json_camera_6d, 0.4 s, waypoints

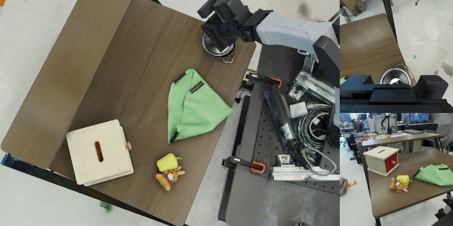R 155 -227 1233, -38 -16 91, 69 -71 16, 44. Camera 1199, 1 -22 -97
{"arm": {"position": [0.155, -0.227, 1.233], "rotation": [-0.619, -0.688, -0.379, 0.688, -0.708, 0.163], "gripper": 0.044}}

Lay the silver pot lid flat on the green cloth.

{"arm": {"position": [0.152, -0.229, 1.226], "rotation": [-0.613, -0.685, -0.395, 0.686, -0.709, 0.164], "gripper": 0.000}}
